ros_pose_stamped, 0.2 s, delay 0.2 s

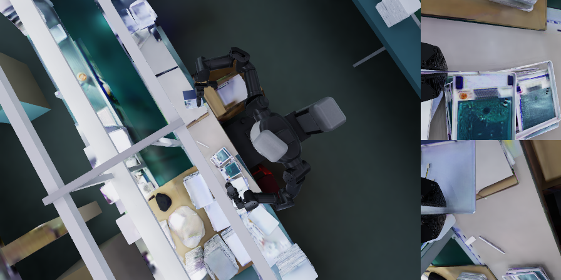R 281 -507 207, 41 43 -80, 22 80 55, 8. L 405 175 87, -1 -44 -90, -100 2 0, 2. Camera 383 -145 1529, -3 -5 -100, -86 52 0
right_pose: {position: {x: 0.2808, y: -0.5069, z: 0.2068}, orientation: {x: 0.168, y: 0.934, z: 0.264, w: 0.174}}
right_gripper: {position: 0.0084}
left_pose: {position: {x: 0.4054, y: 0.1753, z: 0.0875}, orientation: {x: 0.683, y: -0.694, z: 0.160, w: 0.162}}
left_gripper: {position: 0.0016}

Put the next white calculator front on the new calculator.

right_pose: {position: {x: 0.3090, y: -0.4071, z: 0.2624}, orientation: {x: 0.232, y: 0.834, z: 0.436, w: 0.245}}
right_gripper: {position: 0.0000}
left_pose: {position: {x: 0.4106, y: 0.2569, z: 0.0849}, orientation: {x: 0.666, y: -0.711, z: 0.154, w: 0.166}}
left_gripper: {position: 0.0000}
